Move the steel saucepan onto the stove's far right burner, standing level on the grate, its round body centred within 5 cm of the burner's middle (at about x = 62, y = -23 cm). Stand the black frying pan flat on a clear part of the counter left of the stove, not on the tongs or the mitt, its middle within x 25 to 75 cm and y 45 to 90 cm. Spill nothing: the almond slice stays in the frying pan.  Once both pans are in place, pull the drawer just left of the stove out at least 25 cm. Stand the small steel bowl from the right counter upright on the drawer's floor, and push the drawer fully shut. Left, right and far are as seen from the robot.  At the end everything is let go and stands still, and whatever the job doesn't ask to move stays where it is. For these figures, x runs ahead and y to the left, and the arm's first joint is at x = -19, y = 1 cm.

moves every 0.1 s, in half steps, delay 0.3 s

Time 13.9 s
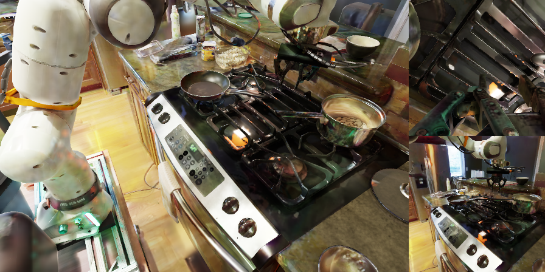C543 R565608431498599517405493531045e460526365

R392522604506466542500
R404520599506468540500
R425516584506474536500
R441514571505478530500
R463508550505484524500
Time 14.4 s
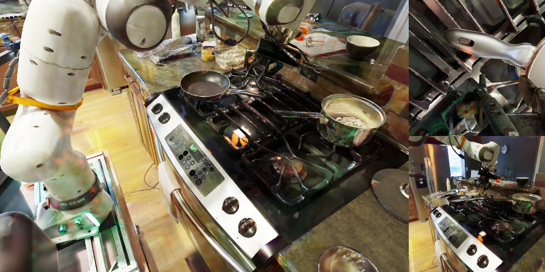C543 R537612450469594517406467509045e461529370

R480504536504488518500
R496500521501492512500
R507498511501496508500
R511496507
R511496505
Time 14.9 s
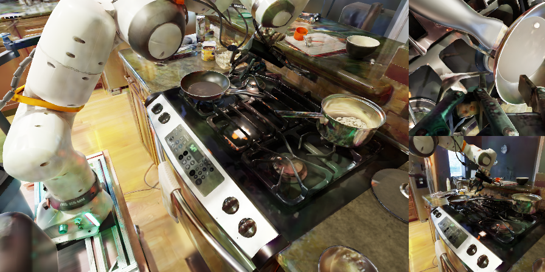C543 R525615460454587515411454496045e465536375

R511498505
R511498505
R513498507
R515496508
R515490506
